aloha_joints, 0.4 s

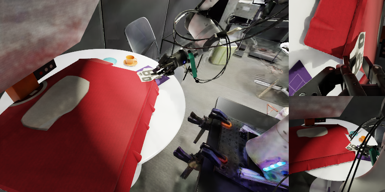R joints -32 26 -3 -127 82 117 -59, 536 -143 113, 56 67 -49, 32 36 87, 26. Camera 327 446 526, 29 -67 -69, -87 -48 10
[-0.563, 0.461, -0.054, -2.219, 1.423, 2.036, -1.027, 0.31]

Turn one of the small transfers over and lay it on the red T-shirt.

[-0.552, 0.397, -0.058, -2.239, 1.403, 2.054, -0.977, 0.00]
